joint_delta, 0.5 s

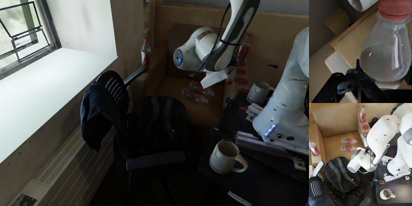R joints 13 10 -8 -151 -52 100 110, 257 -178 159, -44 -83 -33, 67 -6 -74, 62. Camera 119 683 588, 43 -63 -65, -82 -57 1

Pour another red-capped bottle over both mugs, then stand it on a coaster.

R351498322432327562435460
